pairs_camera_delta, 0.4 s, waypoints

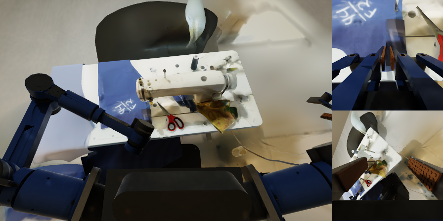R 532 -10 587, -10 -17 98, 74 65 18, 75. L -128 79 884, -6 -14 99, 99 -10 4, 8. Camera 888, 0 -37 -93

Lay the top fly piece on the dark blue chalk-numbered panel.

R: position x=+0 y=+0 z=+0 | L: position x=-1 y=-2 z=+3 rotation rx=+0.4 ry=+0.0 rz=+0.1 grip=-8
